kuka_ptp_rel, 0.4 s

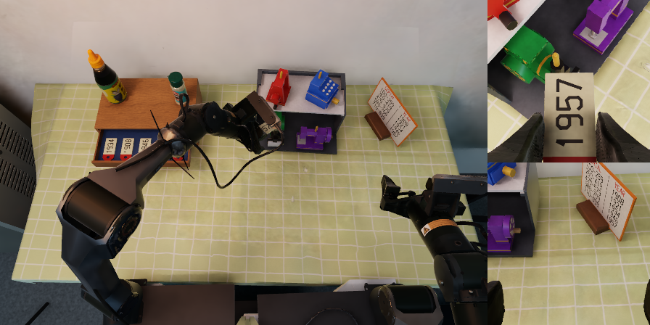R joints -1 32 -28 -8 34 10, 218 -301 243, 82 -4 -57, -6 -100 -1, 83. L joints -32 108 -79 -35 35 50, 387 -2 152, 33 -51 -80, -84 -54 0, 29. Camera -13 19 861, 40 2 -91, 2 -100 -1

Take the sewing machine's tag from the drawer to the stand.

R: GRIP(82.5)
L: PTP_REL {A1 -1.55, A2 8.69, A3 -8.47, A4 -5.80, A5 2.37, A6 10.10}
L: GRIP(0.0)
